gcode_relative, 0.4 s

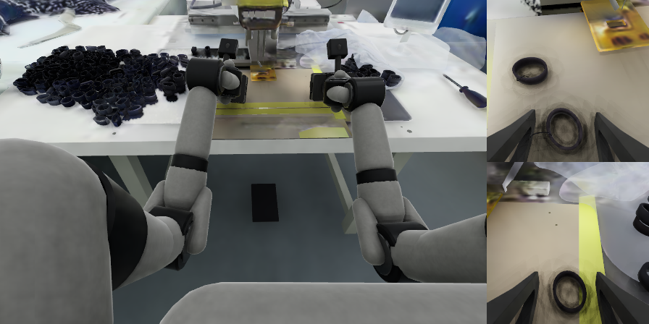R 703 -157 23, 91 6 -41, 7 -100 1, 50. L 676 95 18, 80 -16 -57, -20 -98 -1, 53. Base. Camera 66 60 368, 69 1 -72, 1 -100 0

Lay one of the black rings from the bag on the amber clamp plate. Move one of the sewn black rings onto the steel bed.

T1 G91 G1 X-0.1 Y1.2 Z-2.0 A0.2 B0.2 C0.4 S37.1
T2 G91 G1 X-0.3 Y0.3 Z-2.9 A-0.1 B0.2 C-0.4 S40.3
